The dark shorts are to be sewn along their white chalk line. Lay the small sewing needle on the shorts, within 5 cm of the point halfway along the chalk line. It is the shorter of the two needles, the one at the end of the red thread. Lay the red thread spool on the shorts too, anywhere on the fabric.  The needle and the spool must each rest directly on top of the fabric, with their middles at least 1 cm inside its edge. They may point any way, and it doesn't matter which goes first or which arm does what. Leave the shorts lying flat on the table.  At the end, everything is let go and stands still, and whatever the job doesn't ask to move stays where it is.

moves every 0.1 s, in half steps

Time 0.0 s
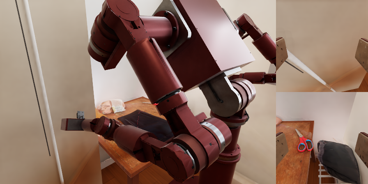C520 R592592554441536572578502563074e685552452 L430595417441541570581533549074e520551314

R483510499
R463518495498500499500 L498504496
R435532494487510494500 L498504496
R413544493475518490500 L500504497
R395548492469524490500 L500504497
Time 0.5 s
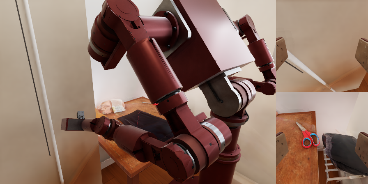C520 R578602552451549572583504555074e657563443 L430595417441541570581532549074e520551314

R388552492469526488500 L500504497
R384554491467524486484
R381552491466524488484e360522549
R383552492467522486484e414550593
R390552496471520482487
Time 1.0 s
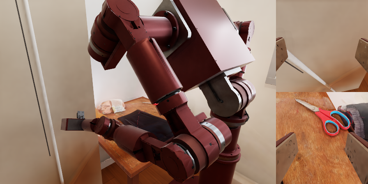C520 R548619549476577559595507530050e609569449 L430595417441541570581532549074e520551314

R389552497470522483484
R392556497469522485486e402514630
R405548500476518485491e416500620
R418542503482514488494
R443530503489506494500
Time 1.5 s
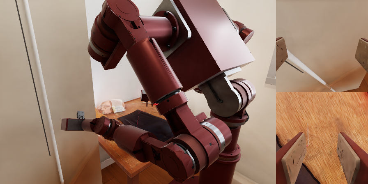C520 R523634547495591541599500511032e586570476 L430595417441541570581532549074e520551314

R464516507
R483508502e503508531
R495500503e510512523
R499498504
hold
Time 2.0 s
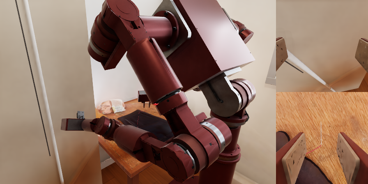C520 R519636546495592539599500511032e585570482 L430595417441541570581532549074e520551314

hold
R499506507503500500495
R498510512503500500495
R497514516500500500491
R498520519500498500492e508510540
R498518519e511512540
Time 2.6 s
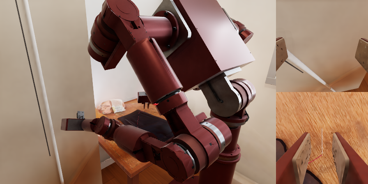C520 R519639549495592540599501512022e585571486 L430595417441541570581532549074e520551314

R499514517
R498510512
R498508509
R501504506
hold
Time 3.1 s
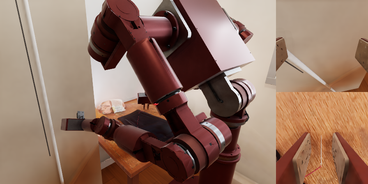C520 R519642552495591540599500512022e586571489 L430595417441541570581532549074e520551314

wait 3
R500502500
R500504500
R500504500
hold
R500504500e504504514
R500504500e506504515
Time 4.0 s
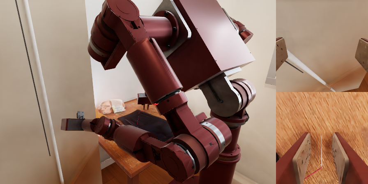C520 R518643552495591540599500512021e586572490 L430595417441541570581532549074e520551314

R500504503
hold
R500504500
R500504500
R500500500
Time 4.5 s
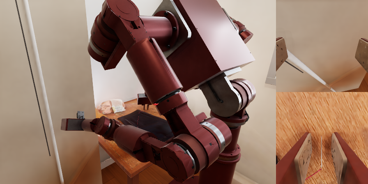C520 R518643552495591540599500513020e586572491 L430595417441541570581532549074e520551314

hold
hold
hold
R500502500
R500504500
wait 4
R500500500500500500479
R500500500500500500479
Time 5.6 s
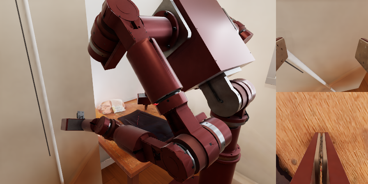C520 R518643552494591541599501512000e587572491 L430595417441541570581532549074e520551314

R504500501
R503496500
hold
R500492500
R500484500
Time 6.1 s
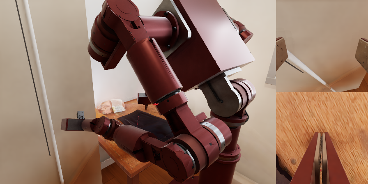C520 R519642552495591541599500512000e587572491 L430595417441541570581532549074e520551314

R500474500
R500466500
R500474500
R500484500
R498492499e504504511
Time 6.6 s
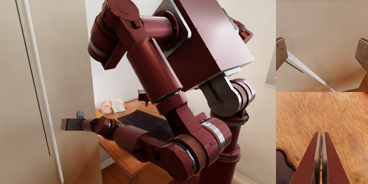C520 R519636552495591540599500512000e587572491 L430595417441541570581532549074e520551314

Re504504511
hold
hold
hold
hold
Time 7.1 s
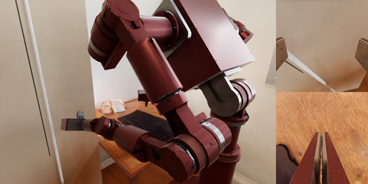C520 R519636551495592540599500512000e587572491 L430595417441541570581532549074e520551314

hold
hold
hold
hold
R503490490500494500500
R505480478500488500500
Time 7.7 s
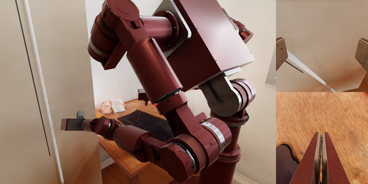C520 R519634551493591540599500515000e589573490 L430595417441541570581532549074e520551314

R509464461500466500500
R512452448500446500500
R512448438500436500500
R510444431500430500500e560526500
R502452422497430500500e551522510
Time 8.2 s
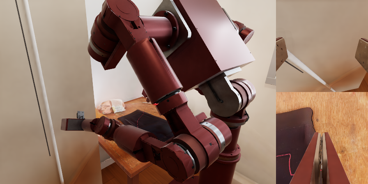C520 R521620535472591530574500567000e601579486 L430595417441541570581532549074e520551314

R496462417498428499500
R479480411499426502500
R470498414499428502500
R460518419500428500500
R452530425500428500500
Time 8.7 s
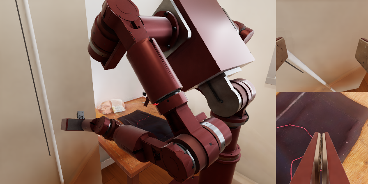C520 R513619511459591504512501599000e605581491 L430595417441541570581532549074e520551314

R450538431500428500500e476492514
R449544436499428502500e464488509
R449546436497430500500
R449546436500428500500
R451544442500448500500
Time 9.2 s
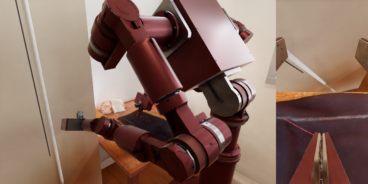C520 R501632494466591478447501585000e596577496 L430595417441541570581532549074e520551314

R454542449500472500500e447474470
R466532459500488500500e463482463
R477524468
R484518482
R489514488
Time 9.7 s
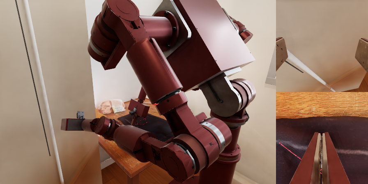C520 R493640486468591475440501580000e587573491 L430595417441541570581532549074e520551314

R495506493
hold
hold
hold
hold
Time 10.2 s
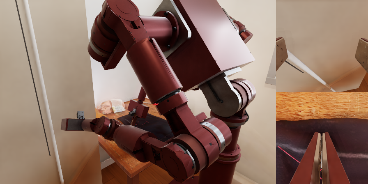C520 R493640485468591475440501580000e587573490 L430595417441541570581532549074e520551314

hold
hold
hold
hold
hold
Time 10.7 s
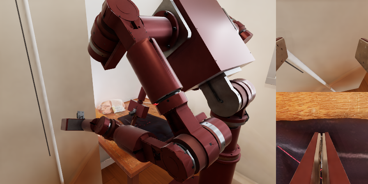C520 R493640485468591475440501580000e587573490 L430595417441541570581532549074e520551314

hold
hold
R500500500500500500515
R500498500500500500515
R500490500500500500506
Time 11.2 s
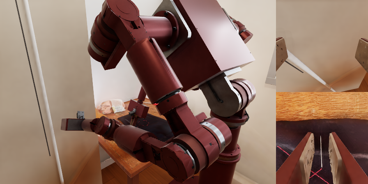C520 R493640485468591475439501580015e587573490 L430595417441541570581532549074e520551314

R500484500
R500470500500500500505
R500460500500500500505
R498460499500500500506
R500462500500500500505
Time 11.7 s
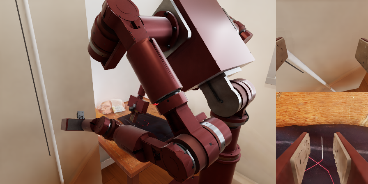C520 R493631485468591475439501579024e586572490 L430595417441541570581532549074e520551314

R500472500
R500484500
R500492500
hold
hold
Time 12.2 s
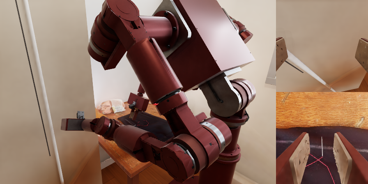C520 R493628485468591475439501579025e586572489 L430595417441541570581532549074e521551315

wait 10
R511492509 L515500510
R520482519 L529502521
R537472537 L549506535501494496500
R557468554 L564508545503486493500
R568472568 L566506546507466482500
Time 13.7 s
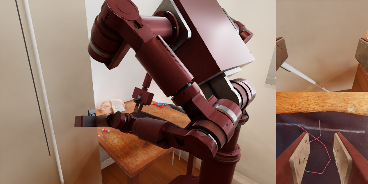C520 R502620494467591475439500579025e591575493 L441596425437542565577528557074e535551327

R576478572 L561506542509452474500e584476594
R579484577e545518524 L560506544511446470500
R578490576e545516521 L563504546511442473500
R580494576 L563500549510440475500e459564547
R580496576 L557506547509446474500e442584569
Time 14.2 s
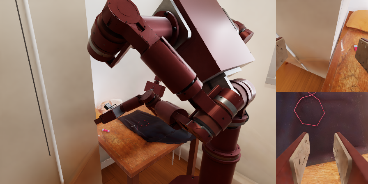C520 R523616515467591475439500579025e603579501 L458599437425557534543502590074e538557347

R571496568 L549514550510448472500
R560498559e530504517 L544516557511448473500
R542498540e516502503 L532522562511448473500e386586644
R527498524 L521526566510448475500e371566656
R511500512 L507530565510448475500
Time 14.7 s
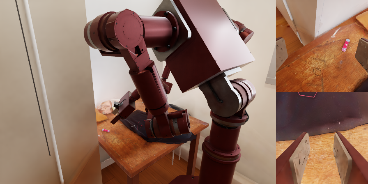C520 R535616526467591475439500579025e610581505 L468608452434575504491487599074e513576381

R503500503 L495534566510450472500
L485536563510450472500e396494619
Re490500484 L474538561511450473500
Re488498483 L467538556511448473500
L465542549510448472500e428474570
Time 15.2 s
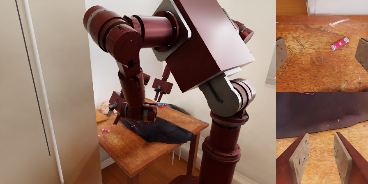C520 R536616527468591475439500580025e609581504 L463619466461591485441487579074e490573408

L461538551510450472500
L461540548511448470500
L466536545510454475500
Re488498483 L471530539509462479500
Re487498481 L477522528504478488500e452480521
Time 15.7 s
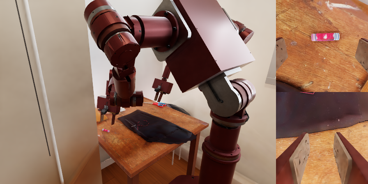C520 R536616527468591475439500579025e608580503 L455629478490598483412499548074e478567421

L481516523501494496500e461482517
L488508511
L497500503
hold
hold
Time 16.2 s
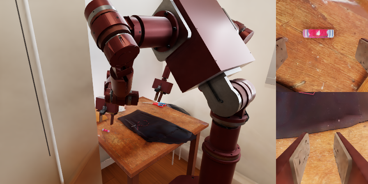C520 R536616527468591475439500580025e608580502 L453631480491598483411500546074e473565423

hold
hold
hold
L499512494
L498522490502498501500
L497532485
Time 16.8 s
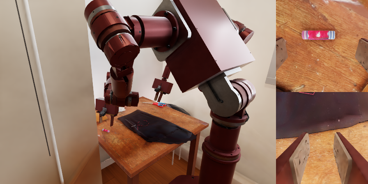C520 R536616527468591475439500580025e608580502 L453634479491598484411500545074e473566421

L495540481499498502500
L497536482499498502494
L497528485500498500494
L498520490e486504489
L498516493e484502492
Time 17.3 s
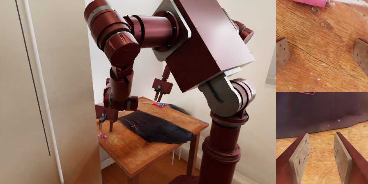C520 R536616527468591475439500579025e608580502 L452642475491598484410499544069e473568418

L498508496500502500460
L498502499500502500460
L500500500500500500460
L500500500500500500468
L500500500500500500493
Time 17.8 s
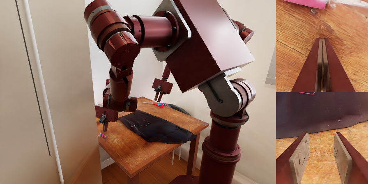C520 R536616527468591475439500579025e608580502 L451642475491598483410499544000e472568417

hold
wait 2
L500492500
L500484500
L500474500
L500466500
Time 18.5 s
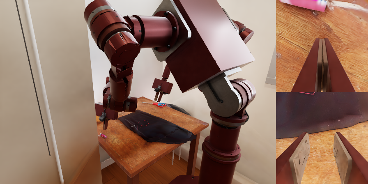C520 R536616527468591475439500579025e608580502 L452638475491598484410499544000e472568417

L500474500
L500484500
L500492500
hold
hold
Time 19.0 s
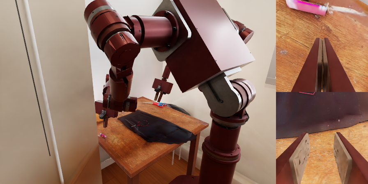C520 R536616527468591475439500579025e608580502 L452635475491598483410499544000e472569417

hold
L507496495499504502500
L513492490499508504500
L514494486496528512514
L513494484494546521506
L515494484493552525500
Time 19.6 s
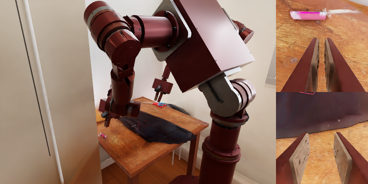C520 R536616527468591475439500579025e608580502 L454633473478596484422493562005e475571414

L516494480491556526505
L518496478491558526513e493520455
L513498477491560526508e479518452
L509498476490560528509
L509498476492558529507
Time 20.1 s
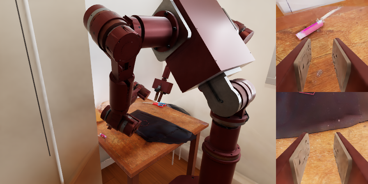C520 R536616527468591475439500579025e608580502 L459631467446584501477485596022e473576400

L505502475493558528508
L501506473491560526507
L497508475491560526507
L492510475493558528506
L491510480493552525500
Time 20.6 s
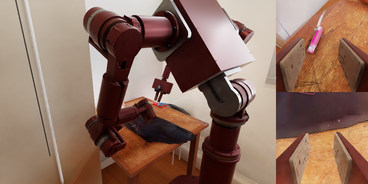C520 R536616527468591475439500579025e608580502 L459633461434569530536494593034e463579384

L488512483492544522500e463498447
L487512484496526512500e479498460
L489510486499508504500
L494506492
hold
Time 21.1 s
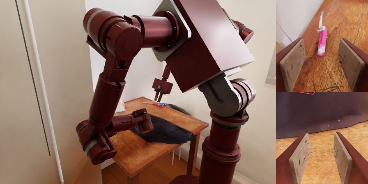C520 R536616527468591475439500579025e608580502 L457635458434565539551500586034e458579376

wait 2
L499500502
L497502503
L496502502
L496502502
L496502502500502500500
L495502503
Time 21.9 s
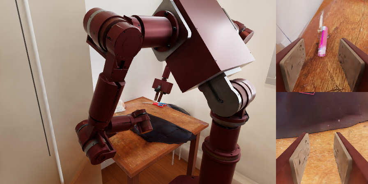C520 R536616527468591475439500579025e608580502 L456636458435565539551500586034e457578376

L495502503
L497502503
L497502503
L496502502
L496502502
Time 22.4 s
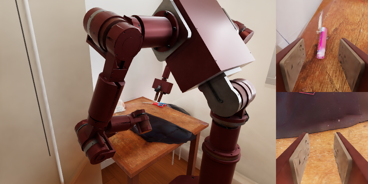C520 R536616527468591475439500579025e608580502 L455636459435565540552500585034e457578376

L497502503500502500500
L497502503
L496502502
L496502502
L496502502
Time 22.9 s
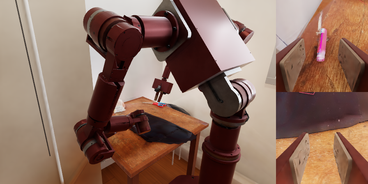C520 R536616527468591475439500579025e608580502 L454637460435565540553500585034e456578376

L496504502
L496504502
L497502503501502498500
L497502503
L496502502
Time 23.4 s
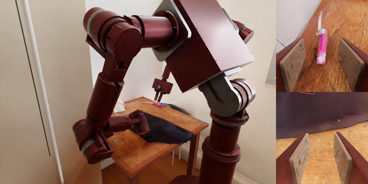C520 R536616527468591475439500579025e608580502 L453638460436565541553499585034e455578376

L496502502
L496502502
L497502503
L497502503
L496502502
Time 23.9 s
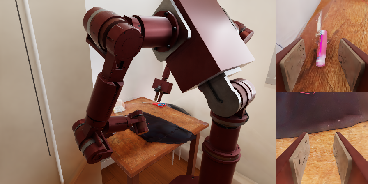C520 R536616527468591475439500579025e608580502 L453638461436565541553499584034e455578376

L496502502500502500500
L496502502
L497502503
L497502503
L497502503
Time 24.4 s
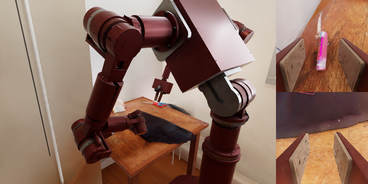C520 R536616527468591475439500579025e608580502 L452639461436565542554499584034e454577376

L496502502
L496502502
L497504503
L497504503
L496502502498502499500
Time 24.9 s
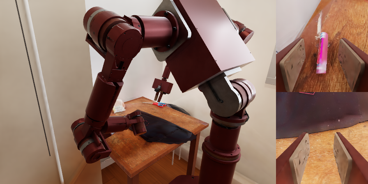C520 R536616527468591475439500579025e608580502 L451639462436565542554499584034e454577377

L496502502
hold
L499502502
L496502502
L496502502
